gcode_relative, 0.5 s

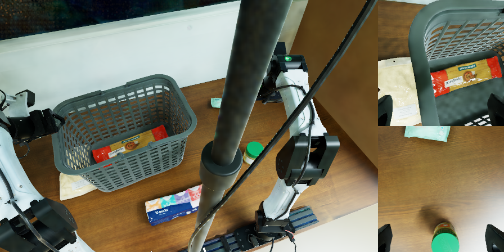R 373 -354 258, 39 -4 -92, -18 -98 -4, 85. L 424 319 313, 58 -34 -74, -13 -93 33, 85. Camera -110 53 886, 57 -18 -80, -31 -95 0

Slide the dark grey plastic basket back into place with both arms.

T1 G91 G1 X10.2 Y55.9 Z24.1 A0.0 B-2.7 C3.9 S84.5
T2 G91 G1 X-9.4 Y2.7 Z-2.6 A4.9 B1.0 C3.7 S84.6
